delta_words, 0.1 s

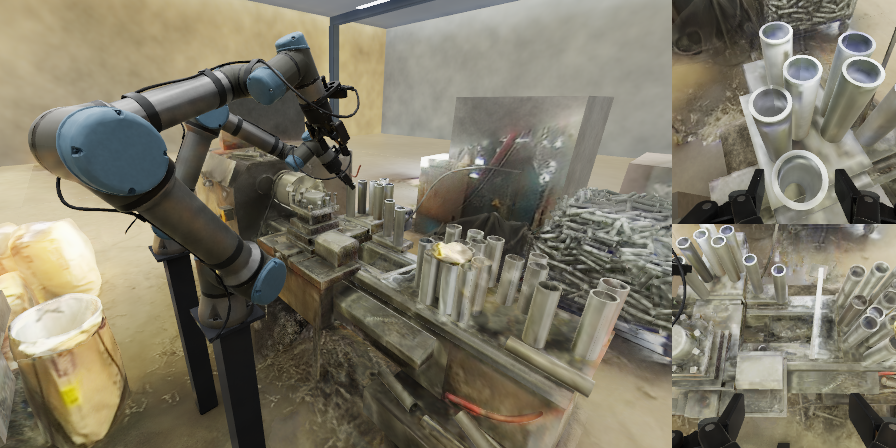R 0 144 946, 37 87 33, 65 1 -76, 88. L 69 375 1434, 60 77 21, 33 1 -94, 64. Camera 1496, 0 37 93, 100 0 0

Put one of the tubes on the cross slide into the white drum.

L right 1 down 3 tipaway 0
